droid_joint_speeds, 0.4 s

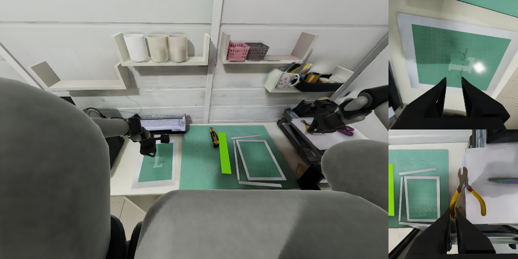R joints 1 71 27 -108 50 81 -26, 465 -499 217, 36 2 -93, 2 -100 -1, 11. L joints -57 58 -82 -95 16 33 -39, 431 277 65, 3 -8 -100, -97 -25 0, 32. Torso joints 671. Base. Camera 64 59 626, 70 -1 -72, 0 -100 1

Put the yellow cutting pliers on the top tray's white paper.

[0.18, 0.39, 0.02, 0.28, 0.06, -0.34, -0.23, 0.96, 0.00, 0.00, 0.00, 0.00, 0.00, 0.00, 0.00, 0.65, 0.000, 0.000, 0.000, -0.002]
